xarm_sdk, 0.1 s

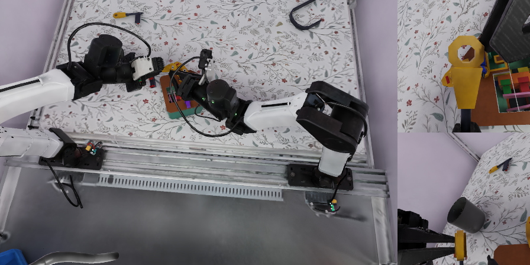R 245 71 161, 63 77 -13, 44 -49 -75, 43. L 260 145 137, 44 -67 -60, -90 -26 -36, 7. Camera -154 -21 854, 31 2 -95, 8 -100 1
right.set_servo_cartesian([245.4, 70.7, 161.4, -99.8, -40.3, -32.8])
right.set_gripper_position(395)
left.set_servo_cartesian([260.3, 145.2, 137.5, -149.0, -45.2, -97.0])
left.set_gripper_position(67)

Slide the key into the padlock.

right.set_servo_cartesian([253.5, 84.0, 159.4, -99.6, -40.7, -32.1])
right.set_gripper_position(407)
left.set_servo_cartesian([260.6, 145.0, 137.8, -149.0, -45.2, -97.0])
left.set_gripper_position(0)
